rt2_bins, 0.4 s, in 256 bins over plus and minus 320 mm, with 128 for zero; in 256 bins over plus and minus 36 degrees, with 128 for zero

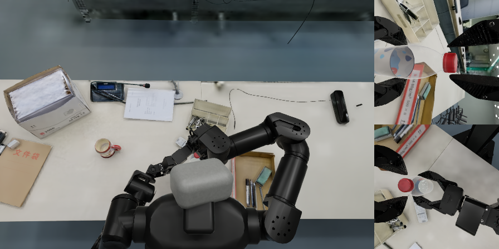R 298 -25 258, 0 0 -100, 76 64 0, 48. L 302 -39 145, 33 -91 -26, -94 -34 0, 62. Camera 8 41 1311, 38 -1 -92, 1 -100 2

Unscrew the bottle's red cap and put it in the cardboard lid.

0 128 128 128 128 128 127 255 128 128 128 128 128 128 196
